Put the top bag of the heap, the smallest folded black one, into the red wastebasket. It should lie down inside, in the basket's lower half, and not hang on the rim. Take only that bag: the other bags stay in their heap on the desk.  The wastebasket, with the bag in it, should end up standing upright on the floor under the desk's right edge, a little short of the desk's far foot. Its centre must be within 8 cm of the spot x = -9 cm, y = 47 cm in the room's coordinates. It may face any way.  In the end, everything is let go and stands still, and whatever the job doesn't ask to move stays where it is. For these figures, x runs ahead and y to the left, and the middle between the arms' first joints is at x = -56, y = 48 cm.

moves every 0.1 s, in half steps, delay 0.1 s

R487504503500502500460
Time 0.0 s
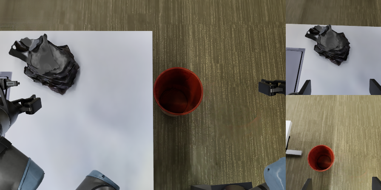C576 R600710315497588547600499508088 L417706301494586550600503507088

R476510506498502501460
R440524515495506503460
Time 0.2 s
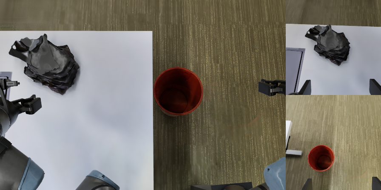C576 R599710315497588547600499507088 L417706301494586550600503507088

R409538523493508504490
R367554532490510506465
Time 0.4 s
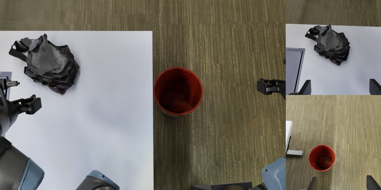C576 R596711316497589546600500506068 L417706301494586550600503507088

R338566538488514507479
R316574543487516509492
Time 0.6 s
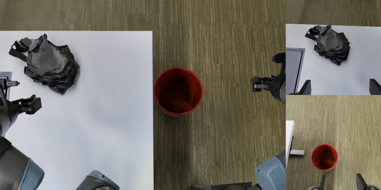C576 R589714317497590544600501504048 L417706301494586550600503507088

R303578545485516508492
R297580546485516508500
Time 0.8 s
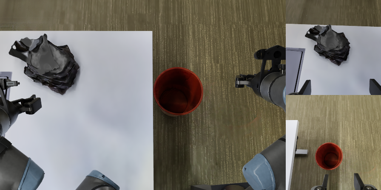C576 R579718320497591542600503501041 L417706301494586550600503507088

R292582547485516508500
R290580548485518508500
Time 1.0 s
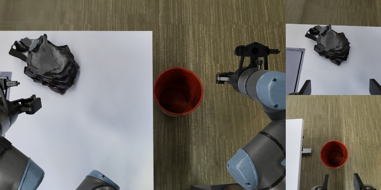C576 R567723323496592539600505498040 L417706301494586550600503507088

R290580548485518508500
R290582548485518508500
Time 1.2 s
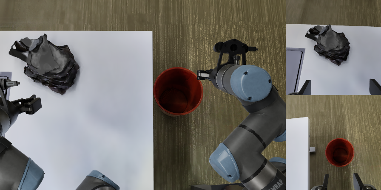C576 R554728326496593536600507494040 L417706301494586550600503507088

R288582547485518510500
R288582547485518510500
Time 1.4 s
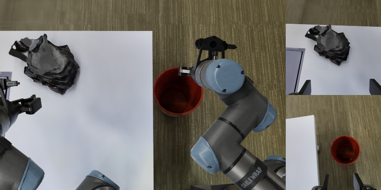C576 R542733329496594534599508490040 L417706301494586550600503507088

R288582547485518510500
R290582548485518510500
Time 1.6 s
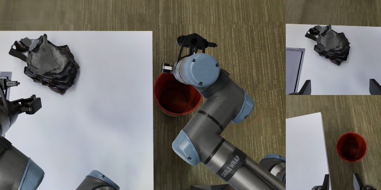C576 R529738332495595531599510486040 L417706301494586550600503507088

R290584546485516510500
R290584548485516510500
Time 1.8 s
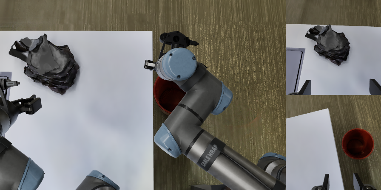C576 R517743335494596528598511482040 L417706301494586550600503507088

R290584548485516508500
R290584548485518508500
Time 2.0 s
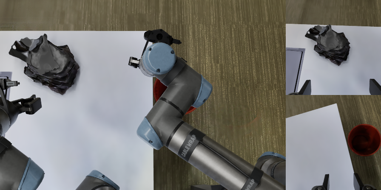C576 R504748338493597525597513478040 L417706301494586550600503507088

R288584547485518508500
R288584547485518510500
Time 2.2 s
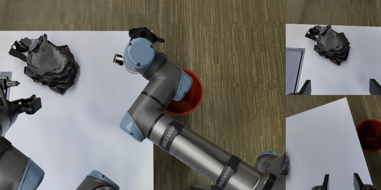C576 R492753341492597522596514474040 L417706301494586550600503507088

R288584547485518510500
R290584548485518510500
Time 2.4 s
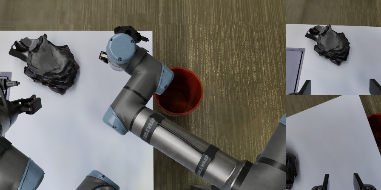C576 R479757344491598520594514470040 L417706301494586550600503507088

R290584548485518510500
R290586546485518508500
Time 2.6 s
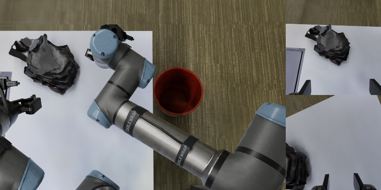C576 R466762347490598517593516466040 L417706301494586550600503507088

R290586546485516508500
R305580544485516508500
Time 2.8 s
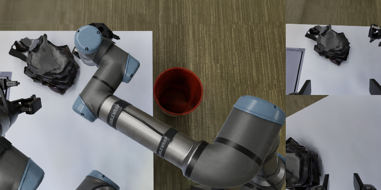C576 R454767350488598514591516462040 L417706301494586550600503507088

R319574539485514508500
R357560531490512508500
